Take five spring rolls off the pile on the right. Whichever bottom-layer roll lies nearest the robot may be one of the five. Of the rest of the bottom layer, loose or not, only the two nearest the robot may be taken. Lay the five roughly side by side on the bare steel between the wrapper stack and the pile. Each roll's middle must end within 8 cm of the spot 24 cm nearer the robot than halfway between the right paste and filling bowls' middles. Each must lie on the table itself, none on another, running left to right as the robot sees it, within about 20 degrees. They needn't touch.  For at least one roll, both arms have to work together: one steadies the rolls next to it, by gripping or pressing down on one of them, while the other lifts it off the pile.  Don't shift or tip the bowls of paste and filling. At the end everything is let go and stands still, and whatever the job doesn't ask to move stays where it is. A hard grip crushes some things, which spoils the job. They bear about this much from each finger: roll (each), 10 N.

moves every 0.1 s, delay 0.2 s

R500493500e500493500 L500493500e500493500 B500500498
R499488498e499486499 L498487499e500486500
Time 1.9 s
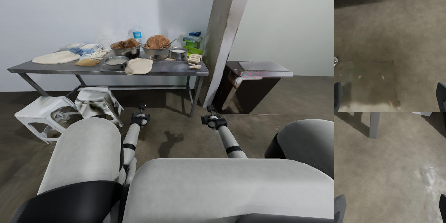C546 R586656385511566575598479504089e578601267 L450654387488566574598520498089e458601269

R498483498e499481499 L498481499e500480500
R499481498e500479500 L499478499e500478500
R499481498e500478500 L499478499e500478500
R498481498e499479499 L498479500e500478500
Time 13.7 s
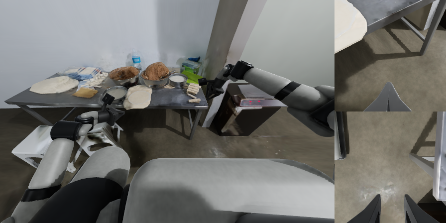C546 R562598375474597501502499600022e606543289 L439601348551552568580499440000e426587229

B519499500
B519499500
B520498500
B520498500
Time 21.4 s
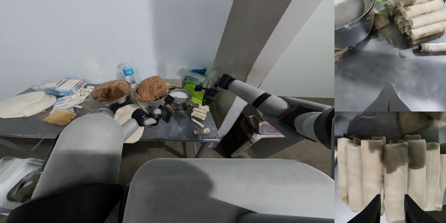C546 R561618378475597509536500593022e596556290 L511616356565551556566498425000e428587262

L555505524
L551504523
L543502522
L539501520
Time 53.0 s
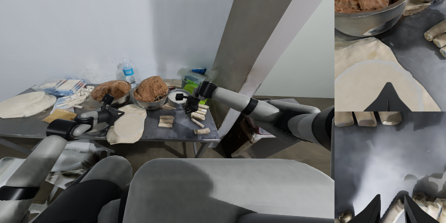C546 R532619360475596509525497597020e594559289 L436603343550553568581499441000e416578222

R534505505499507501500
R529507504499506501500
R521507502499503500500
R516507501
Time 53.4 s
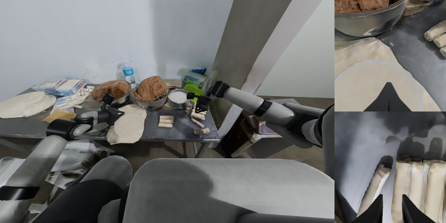C546 R547621362475596510534499594018e600559284 L436603343550553568581499441000e416578222

R508502501
R505499502
R503496502
R503496502
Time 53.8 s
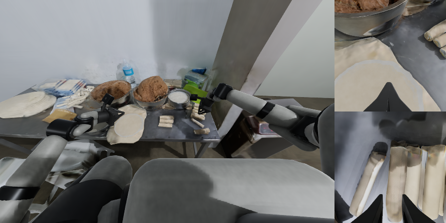C546 R551624362476597509535500594018e602559283 L436603343550553568581499441000e416578222

R502496502
R502496502
R502497501
R501498500
R500498500
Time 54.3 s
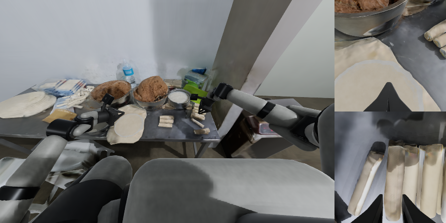C546 R552624362476597510536499593018e602559283 L436603343550553568581499441000e416578222

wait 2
R499508502500502501500
R499517503500504501500
R499523501
R497523499
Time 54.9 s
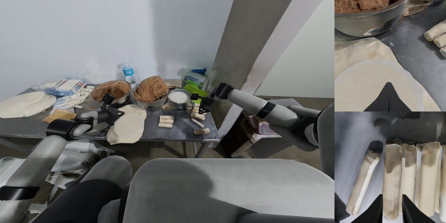C546 R553625363476596511538499593018e601560283 L436603343550553568581499441000e416578222

R498517501
R498514500
R498511500
R499509500
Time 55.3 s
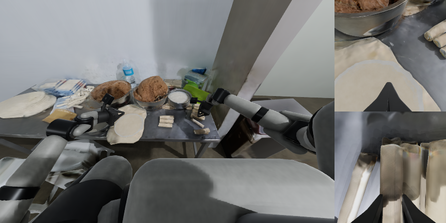C546 R553633363475596510540501592018e600564283 L436603343550553568581499441000e416578222

R499506500
R499503500
hold
hold
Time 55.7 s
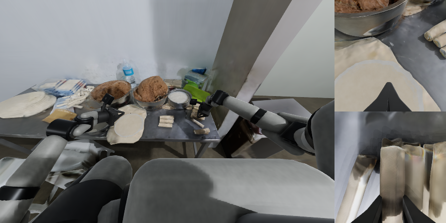C546 R552635363475596510540501592018e599566282 L436603343550553568581499441000e416578222

hold
hold
R499501500500499499494
R499502499500499499494
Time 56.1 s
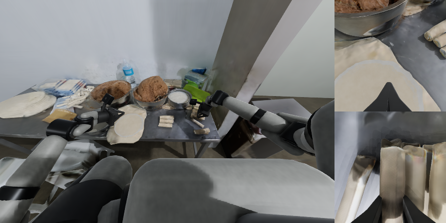C546 R552635364475596511540500592018e599566282 L436603343550553568581499441000e416578222

R499496499
R500490500
R500481499
R500473500
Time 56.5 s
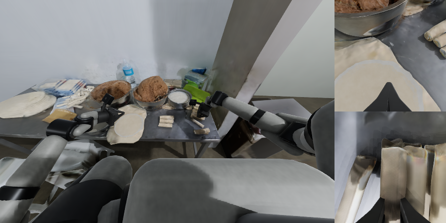C546 R552636363476596511539500592013e599566283 L436603343550553568581499441000e416578222

R501474501
R501480500
R501489498
R500494498
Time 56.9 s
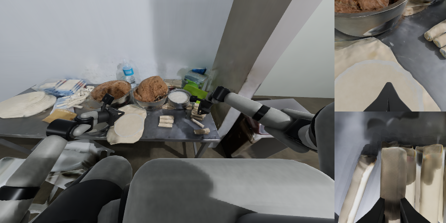C546 R552629364476596512539498592013e600562283 L436603343550553568581499441000e416578222

R500496498
R500496498
R500496498
R500496498
R500497500
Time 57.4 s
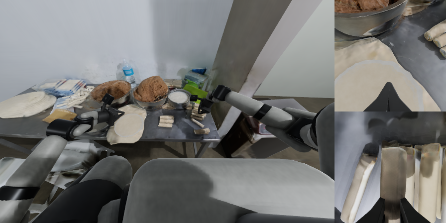C546 R552627364476596512539498592013e600561283 L436603343550553568581499441000e416578222

R500497500
hold
hold
hold
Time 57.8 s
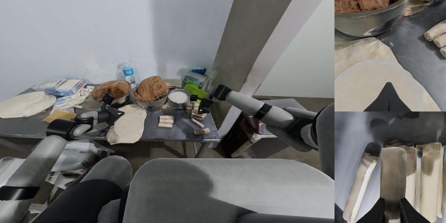C546 R552627363476597511539499592013e600561283 L436603343550553568581499441000e416578222

hold
R487496497500497500500
R474494493500494500500
R455493487501490500500
R445492483501489500500
R438493480501487501500
R437494480501487501500
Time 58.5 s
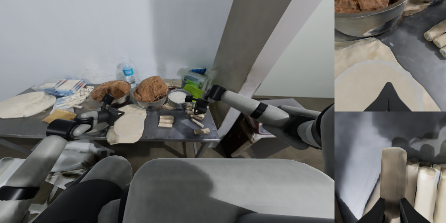C546 R541625359476597508531500595013e598561286 L436603343550553568581499441000e416578222

R436499479501487500500
R435502478501487500500
R442507481501489501500
R451512484501492501500
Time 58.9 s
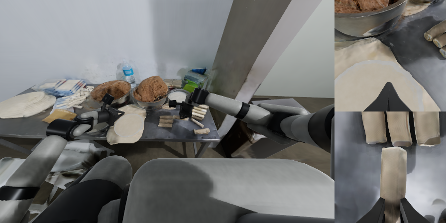C546 R516625349475597503513501599013e589562291 L436603343550553568581499441000e416578222

R461518488502496500500
R467522489
R478525491
R486525494
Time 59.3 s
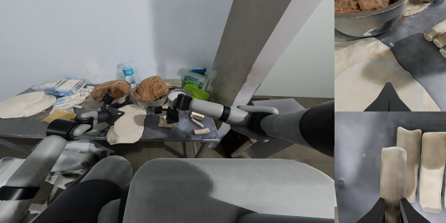C546 R498630343474597501503500600013e578567295 L436603343550553568581499441000e416578222

R493518499
R496513500
R497506501501499500511
R498504500501500500511
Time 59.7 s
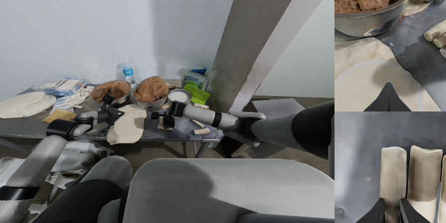C546 R494638341474597500504501600013e573572294 L436603343550553568581499441000e416578222

R497502500501500500507
R497502500
R498501500
R499502500
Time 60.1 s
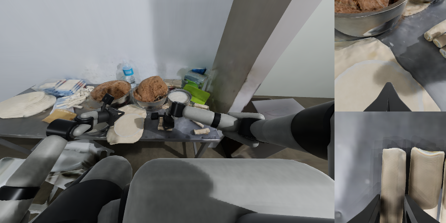C546 R493639341474597500504501600023e573572294 L436603343550553568581499441000e416578222

hold
hold
hold
hold
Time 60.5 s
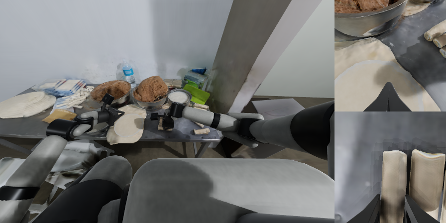C546 R493639341474597501504500600023e572573294 L436603343550553568581499441000e416578222

R503489502
R506479504
R517469513
R528466520
R542467531501504500500
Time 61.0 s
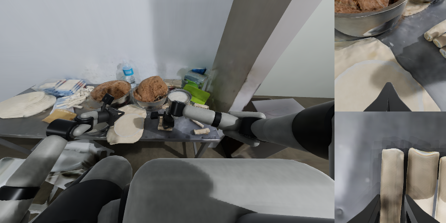C546 R494636341474597501503500600023e574570295 L436603343550553568581499441000e416578222

R548470533500506500500
R551476533499507500500
R552479534500508500500
R553482534500509500500
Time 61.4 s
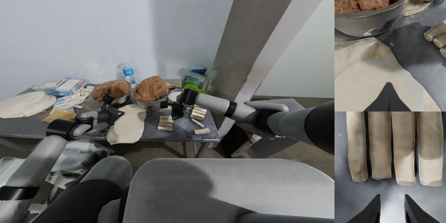C546 R510624353474597503509499600023e583562295 L436603343550553568581499441000e416578222

R554485534499509500500
R553487533499509501500
R552488533499509501500
R549491530499508500500
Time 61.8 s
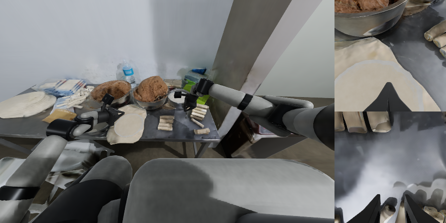C546 R530619366475596507521499598023e590556293 L436603343550553568581499441000e416578222

R545493528500507500500
R538494524500506501500
R536496521500506501500
R528498516500504500500
